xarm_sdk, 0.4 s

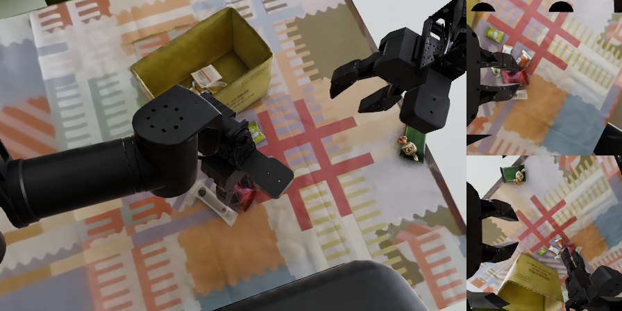R 363 -295 148, 13 26 -96, 62 73 29, 54. L 291 -59 32, -15 -8 -98, -50 86 0, 32. Camera 151 2 793, 27 -9 -96, -33 -94 0
right.set_servo_cartesian([362.6, -294.5, 148.3, 163.2, -3.8, 141.2])
right.set_gripper_position(428)
left.set_servo_cartesian([290.8, -59.3, 31.9, 179.8, -10.1, -149.8])
left.set_gripper_position(253)

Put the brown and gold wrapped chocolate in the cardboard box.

right.set_servo_cartesian([311.5, -356.1, 116.6, 171.0, 0.9, 160.9])
right.set_gripper_position(368)
left.set_servo_cartesian([290.7, -59.3, 31.8, 179.7, -10.1, -149.8])
left.set_gripper_position(202)
